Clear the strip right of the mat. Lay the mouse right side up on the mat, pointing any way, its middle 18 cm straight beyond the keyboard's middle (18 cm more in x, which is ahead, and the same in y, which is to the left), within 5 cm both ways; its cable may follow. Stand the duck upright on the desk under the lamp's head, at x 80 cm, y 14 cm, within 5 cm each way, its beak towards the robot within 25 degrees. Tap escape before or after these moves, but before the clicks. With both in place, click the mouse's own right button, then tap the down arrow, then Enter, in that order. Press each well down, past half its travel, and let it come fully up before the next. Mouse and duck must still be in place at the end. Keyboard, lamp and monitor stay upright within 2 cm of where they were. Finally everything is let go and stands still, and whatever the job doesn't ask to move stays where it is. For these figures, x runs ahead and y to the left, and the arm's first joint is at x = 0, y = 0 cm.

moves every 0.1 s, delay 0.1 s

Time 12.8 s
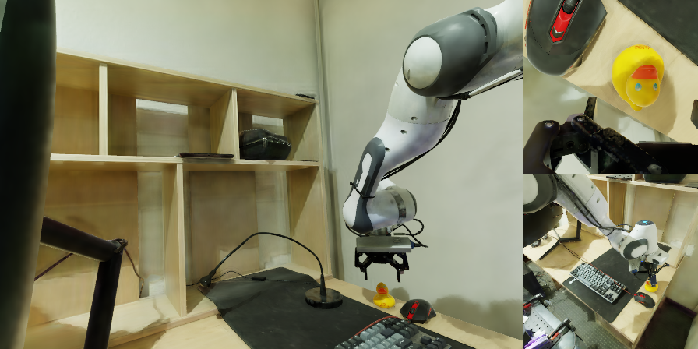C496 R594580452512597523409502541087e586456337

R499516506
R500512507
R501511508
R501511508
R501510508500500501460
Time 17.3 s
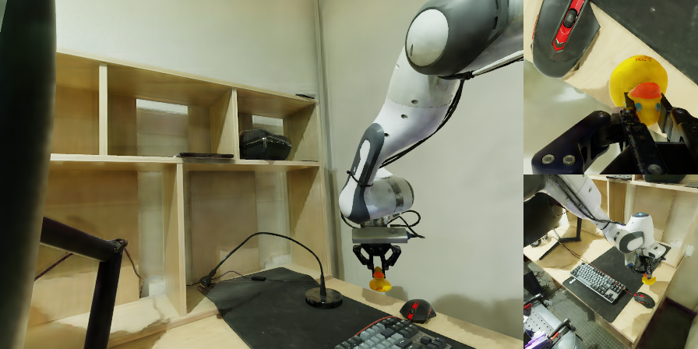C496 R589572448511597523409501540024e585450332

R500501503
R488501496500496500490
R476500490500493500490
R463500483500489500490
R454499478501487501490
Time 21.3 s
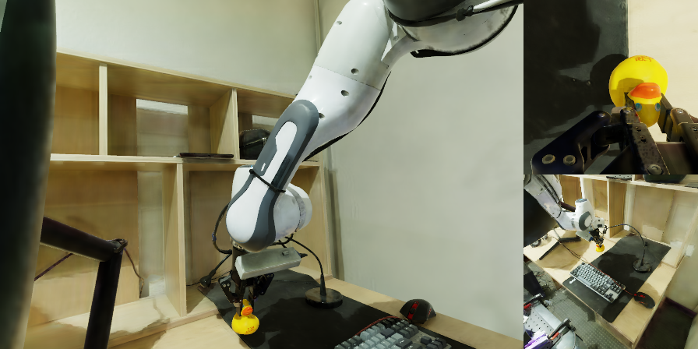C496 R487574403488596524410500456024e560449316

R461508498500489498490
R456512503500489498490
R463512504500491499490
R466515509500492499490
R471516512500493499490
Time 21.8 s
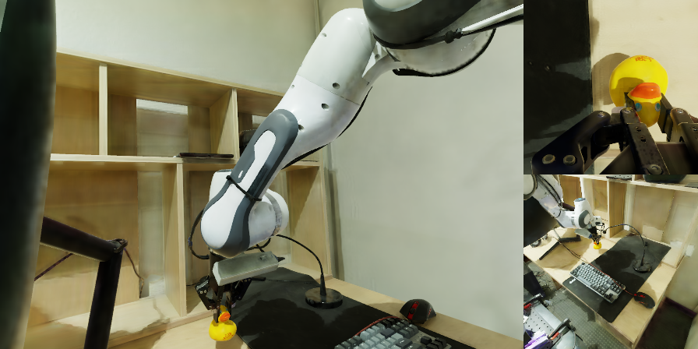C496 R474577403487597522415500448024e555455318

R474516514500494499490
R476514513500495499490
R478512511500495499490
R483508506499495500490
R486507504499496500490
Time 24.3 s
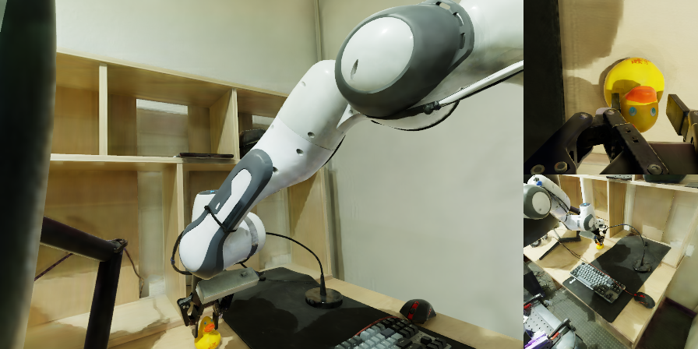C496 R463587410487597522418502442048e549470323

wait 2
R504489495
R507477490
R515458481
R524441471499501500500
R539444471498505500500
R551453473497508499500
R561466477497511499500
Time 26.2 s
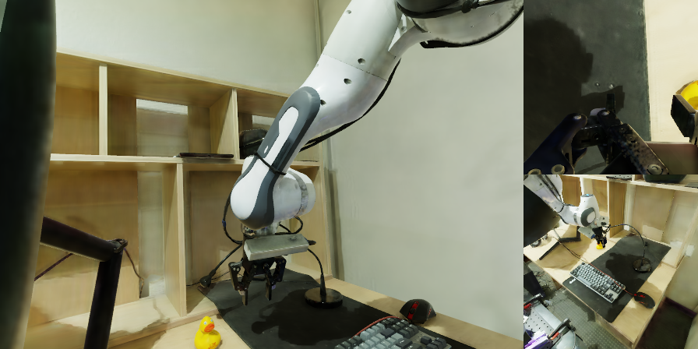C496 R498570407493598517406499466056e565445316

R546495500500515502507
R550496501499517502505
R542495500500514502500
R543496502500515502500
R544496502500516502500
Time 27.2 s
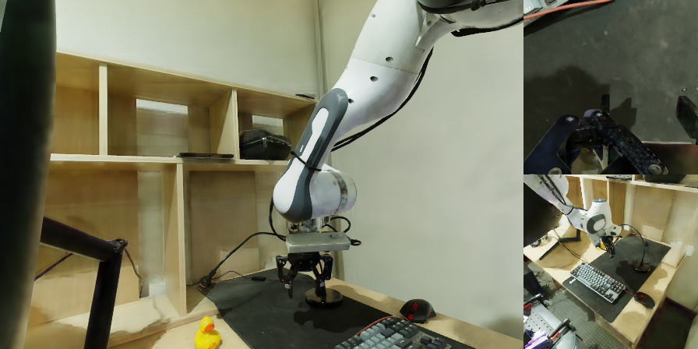C496 R527571413496599513400497495067e573441317

R540497502500514501500
R541497503500515501500
R542497503499516501500
R547497503499517501500
R540497501499515501500
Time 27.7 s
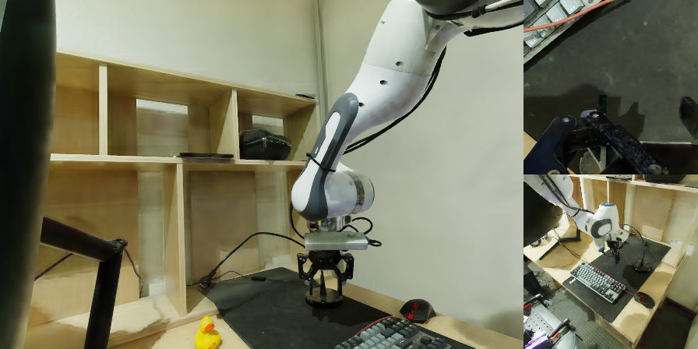C496 R542573417498599512401496510070e576441319

R542497501498515501506
R543498501498516501506
R547498502498517501500
R539498501498515500500
R540499501498515500500
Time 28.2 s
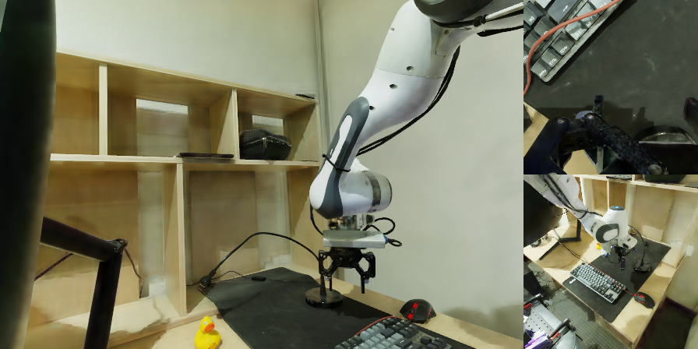C496 R557573421498599510403496526076e580441321

R541500502498516500500
R545501505497518500500
R538501505498515500500
R540501507498515500506
R541503510498516500506
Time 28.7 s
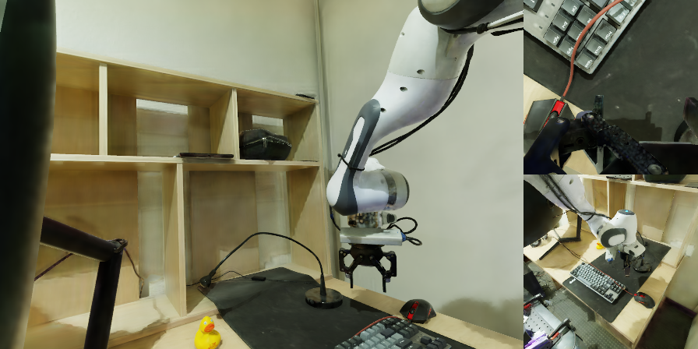C496 R572574423499600507408496540077e584441322

R545504512497518500500
R538504511498515499500
R539504512498515499500
R540505512498516499500
R543505512497517499500
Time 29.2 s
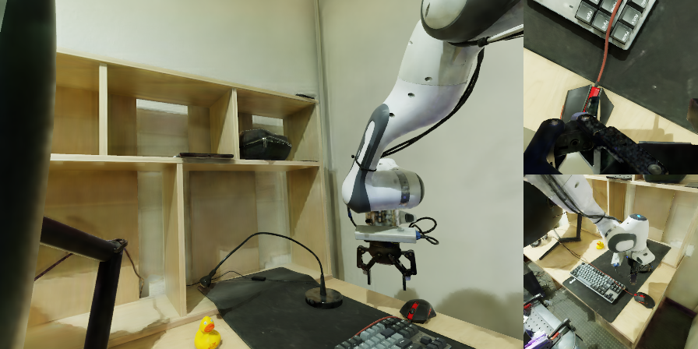C496 R586575426499600504415497553082e588442325

R538504511498515499500
R535504511498514499505
R530503510498513499505
R526503509499512499500
R523502508499511499500
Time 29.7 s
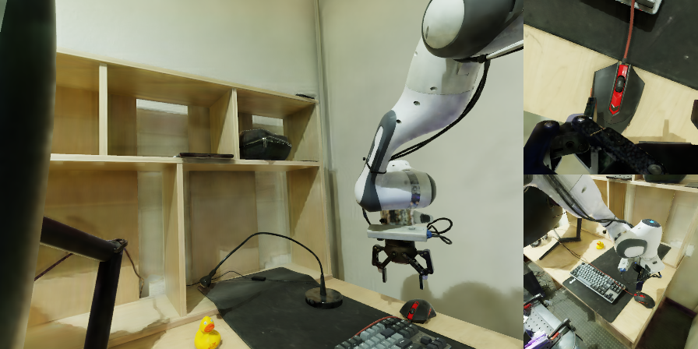C496 R598576429499600501423498564087e590445329

R520502506499510499500
R518502505499509499500
R516502504499508498500
R515501504499508498500
R515501504499508498500
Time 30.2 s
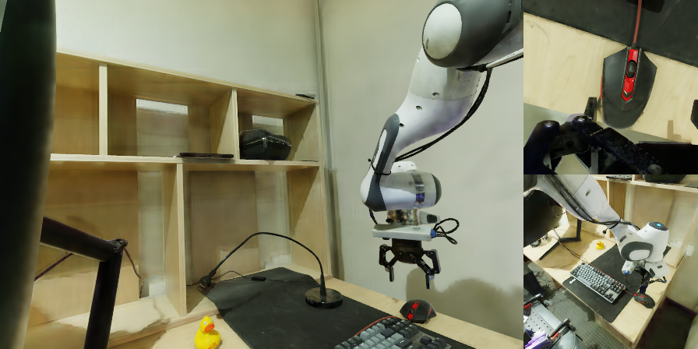C496 R604577431499600500427499569087e592447331

R515501504499508499500
R514501503500507499500
R511501502500506499500
R509500501500505498500
R506500501500505498500
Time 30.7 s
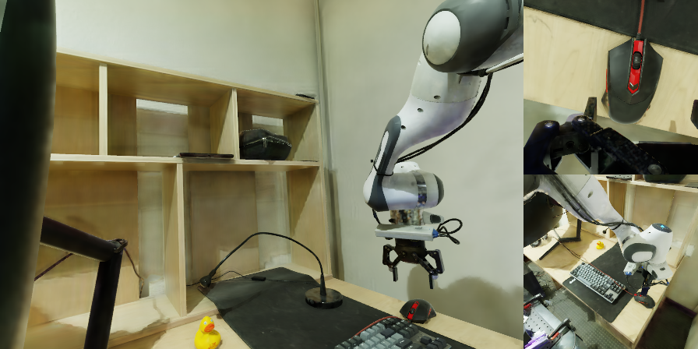C496 R607577432499600500430499571087e593448332

R506500501500505498500
R506500500500505498500
R505500500500503498500
R504500500
R502499500
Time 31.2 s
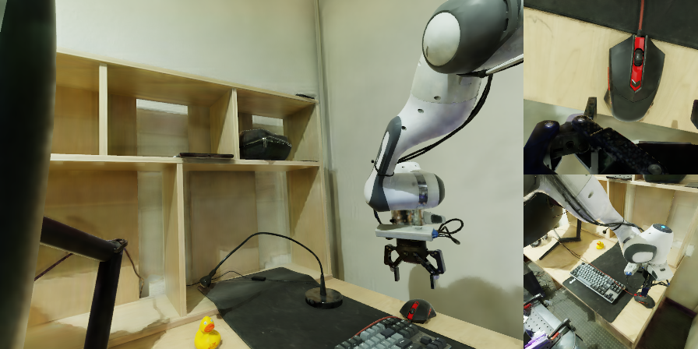C496 R608577432499600500432499574087e593448332

hold
hold
hold
hold
hold
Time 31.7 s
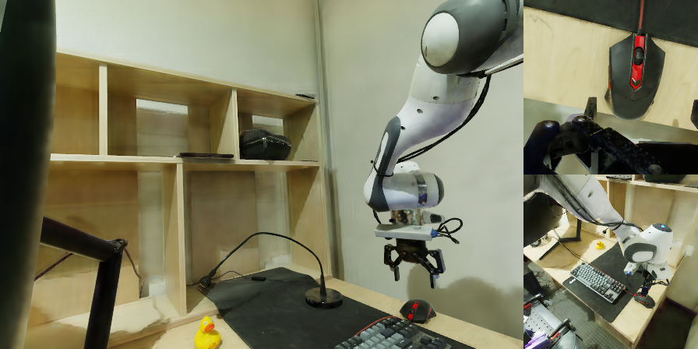C496 R608577432500600500433500574087e592448332

hold
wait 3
R502513503500503501500
R505526506500506501500
R505540507500506501500
R504549509501505501500
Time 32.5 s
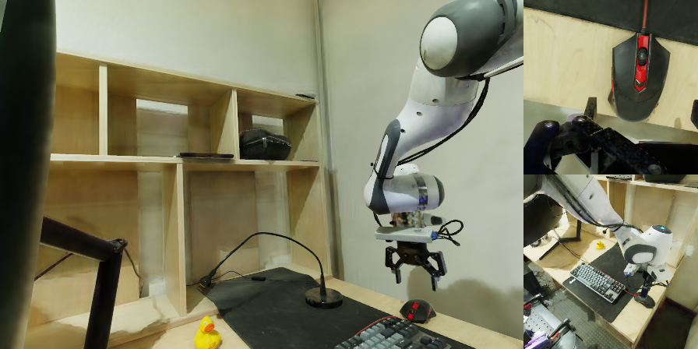C496 R609580432501600499434502575087e592450333

R502540511502504501500
R499531511503503502500
R497520511503502503500
R496513511503501503500
R497509510503501503500
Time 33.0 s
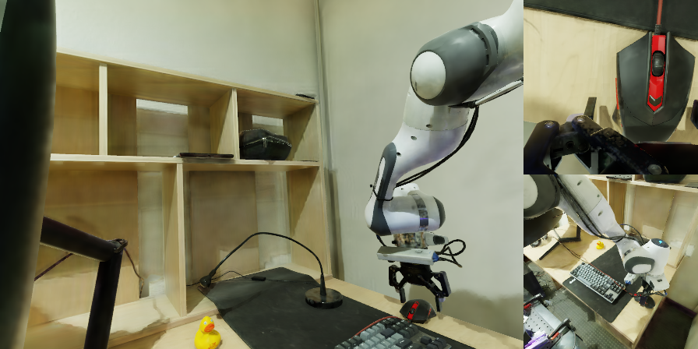C496 R610593432503600497436504577087e591458339

R497508509503501503500
R497509508503502503500
R497507508503502504460
R497506508504502504460
R497504508504501503460
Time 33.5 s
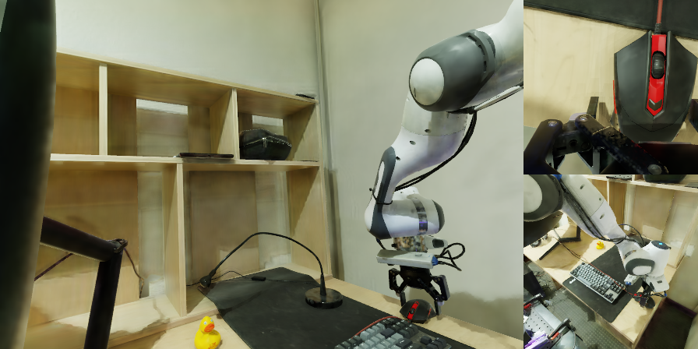C496 R610595432503600497436505577079e591459340

R497503507503501503460
R497502506503501503460
R497502506503501503460
R497502505503501503460
R498502503502500502460
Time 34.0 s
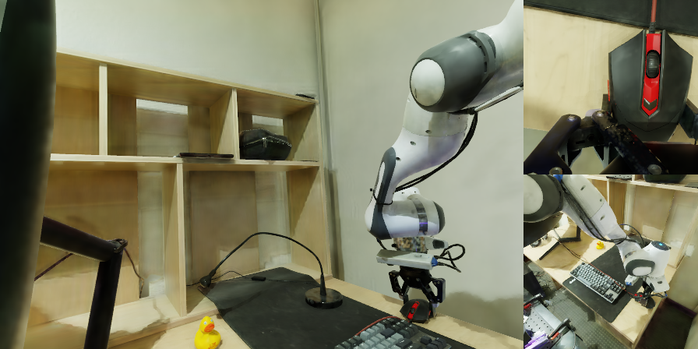C496 R610595434502600499438502578063e591460340

R499502501
R499502499
R499502498
R499502498
R498489495
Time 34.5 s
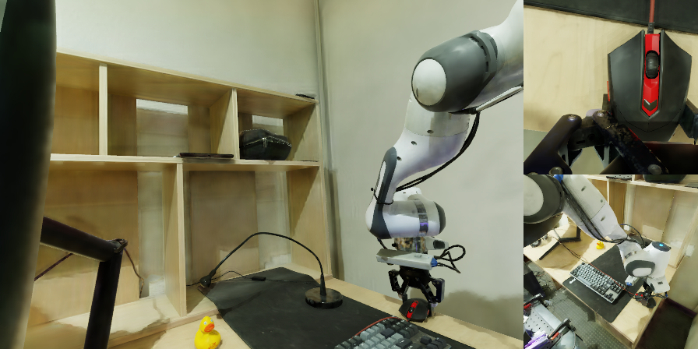C496 R610595435500600500438500579063e592459340

R497476493
R488454490
R480433488
R482438485
R489452482
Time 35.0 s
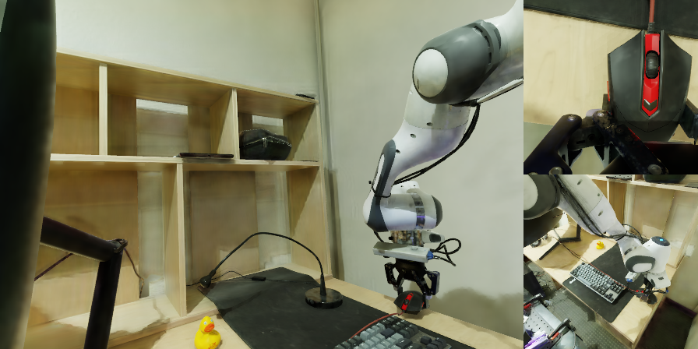C496 R606588437499600503437497577063e592457338

R498471480496501498490
R505485480496502497490
R507491482496502497490
R506491484496502497490
R503489488497502498490
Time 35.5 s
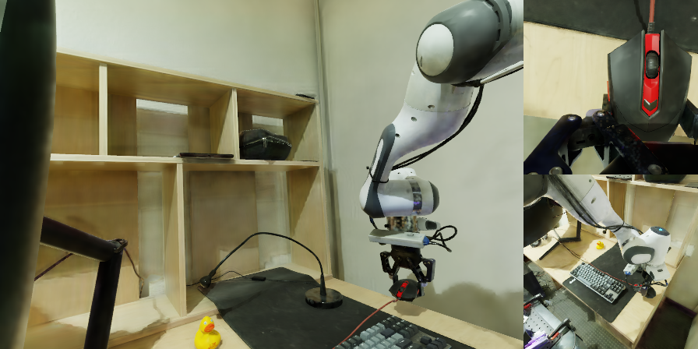C496 R604581434499600502436498577063e591451334

R500488493
R499491496
R499496498
hold
R501503501
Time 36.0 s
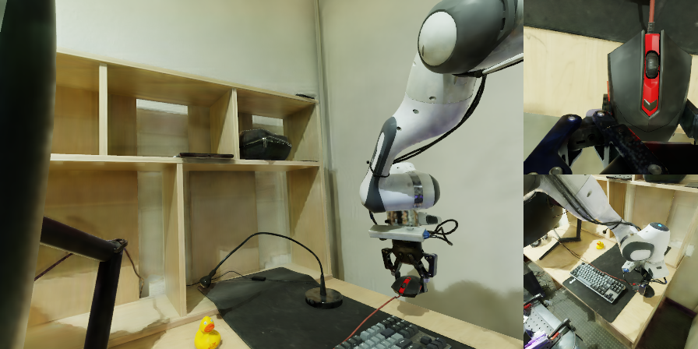C496 R605577432500600500438500578063e591448332

R501503502
R501503503
R500502504
R500502504
R500502504
R500502504
R500502504
R489502501
R477502498
R463501495
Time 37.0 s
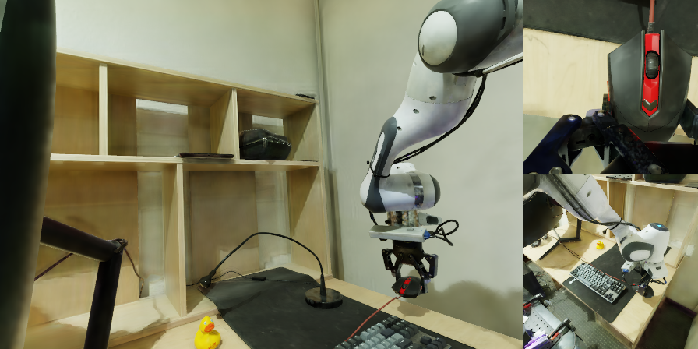C496 R604578431500600499438501578062e590448332

R453501492501501500490
R450500489
R451500487501502499490
R453498486
R454497486501503500490
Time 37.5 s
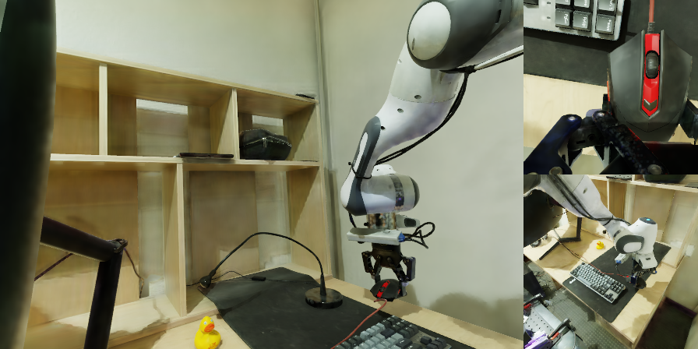C496 R587578429500600499438501578062e584448330

R468496489
R468495488
R466495487
R459495486501502501490
R466495487
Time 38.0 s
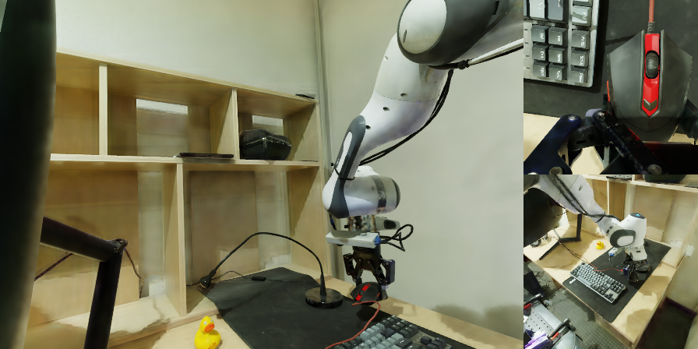C496 R571579426501600498440502580062e578448327

R464494486
R463494486501502501490
R458493486
R466493488
R464493488501502501490
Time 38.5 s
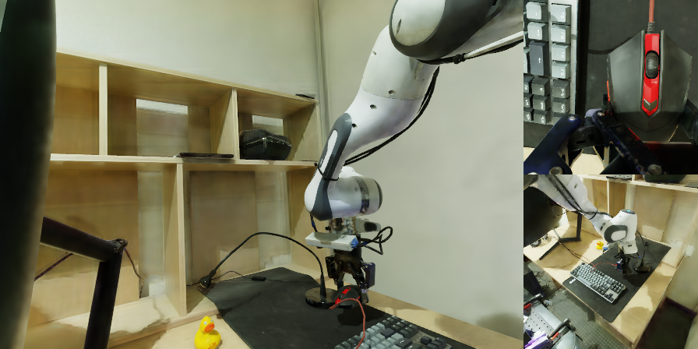C496 R558579423501600499441502581062e574448325

R462493489
R457493489
R466493491
R464499491501502500490
R464505491
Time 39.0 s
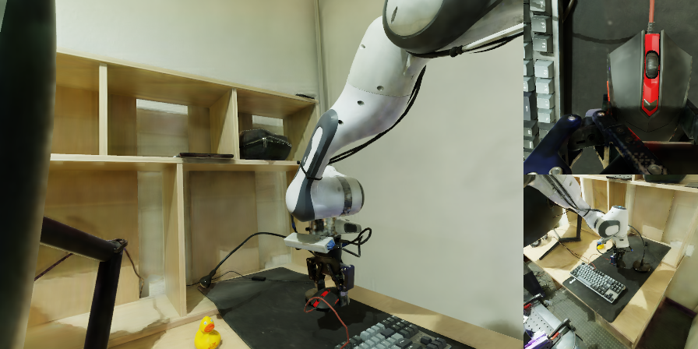C496 R543578419500600500442501581062e569448323

R460510491
R469510495
R479519499
R488525502
R493528504
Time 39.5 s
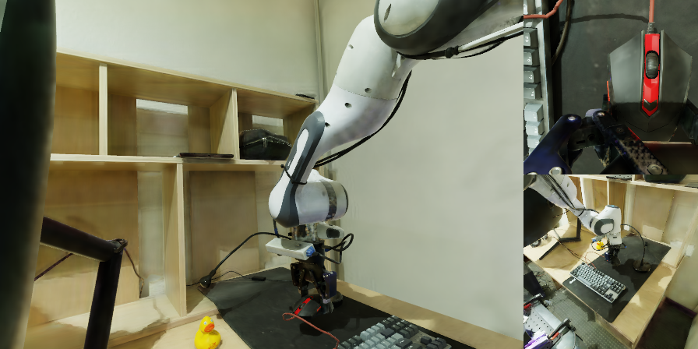C496 R532581415501600499443501582062e565450322

R494528505
R492523505
R492518505501502502490
R493514505501502503490
R493512505501502503490
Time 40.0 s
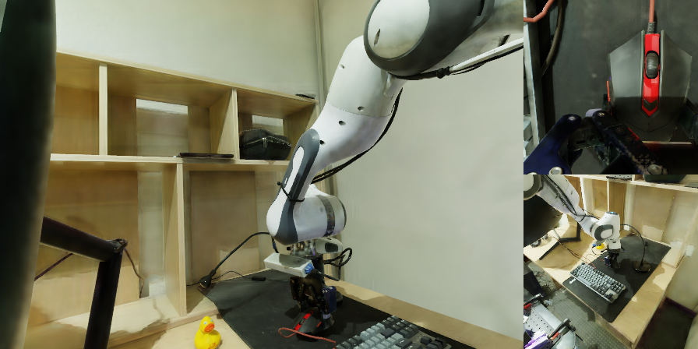C496 R532589415503600499442502582062e562455324

R494512505501502503490
R494511505500502503490
R494511505500502503490
R494510505500502504490
R494508504501501504490
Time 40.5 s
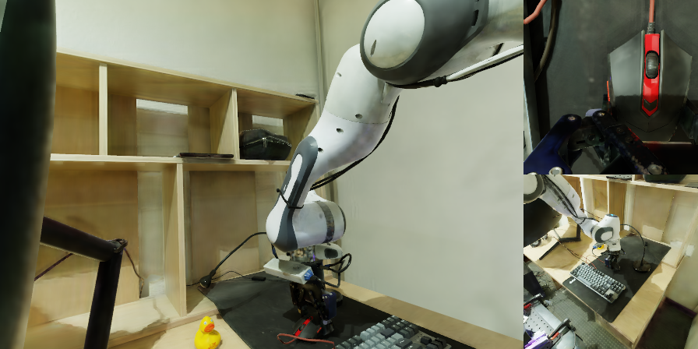C496 R532593415503600499443503582062e561457325

R494506504501501504490
R494504504501501503490
R494502503500501503490
R495502503500501503490
R495502503500501503490
